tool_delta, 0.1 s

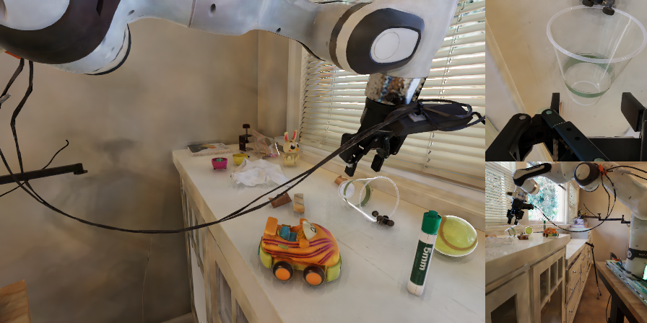R 271 170 511, 0 95 32, -97 8 -24, 66. Camera 263, 0 28 96, 100 1 0

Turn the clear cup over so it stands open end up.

R500500500500500500511
